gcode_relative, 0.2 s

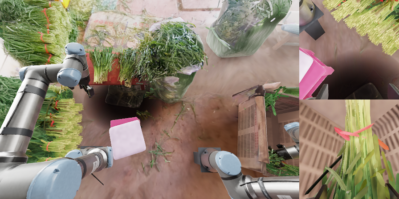R 2 -826 189, -28 63 -72, -91 -42 -2, 88. L 391 408 510, -25 24 -94, 68 73 0, 88. Camera 71 9 1229, 36 0 -93, 1 -100 0

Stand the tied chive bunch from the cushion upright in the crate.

T1 G91 G1 X2.6 Y-5.8 Z-7.9 A-0.2 B-0.2 C-0.2 S87.6
T2 G91 G1 X0.0 Y0.0 Z0.0 A0.0 B0.0 C0.0 S87.6
